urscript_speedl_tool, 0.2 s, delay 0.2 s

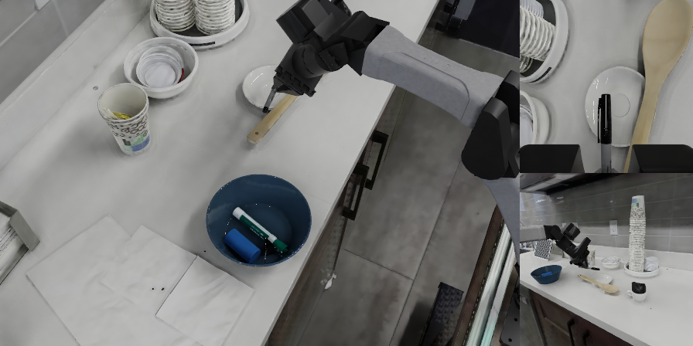R 33 792 729, -28 76 58, 80 52 -29, 7. Camera 895, 0 83 56, 100 0 0

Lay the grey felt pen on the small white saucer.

speedl(in_tool([-0.001, -0.002, 0.001, 0.00, 0.00, 0.00]), a=5)
rq_move(255)
